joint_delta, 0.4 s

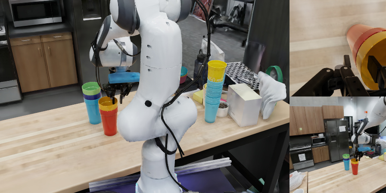R joints 7 -4 -4 -145 7 142 -3, 458 39 169, 0 9 -100, 0 100 9, 32. Camera -673 245 867, 82 -25 -51, -29 -96 -1

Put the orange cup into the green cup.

R500500500500500500500468
